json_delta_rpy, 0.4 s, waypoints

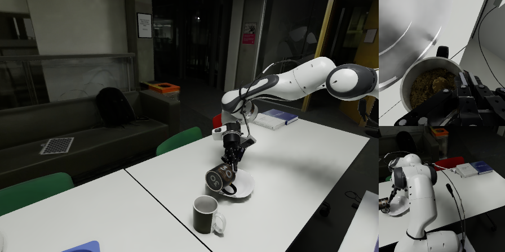R 549 181 133, -60 63 -50, -70 -10 71, 6. Camera 148 823 629, 67 -64 -39, -68 -73 3

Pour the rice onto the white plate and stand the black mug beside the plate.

{"arm": {"position": {"x": 7.0, "y": -7.4, "z": 1.5}, "rotation": {"roll": 13.7, "pitch": -1.0, "yaw": 0.7}, "grip": 0.00}}
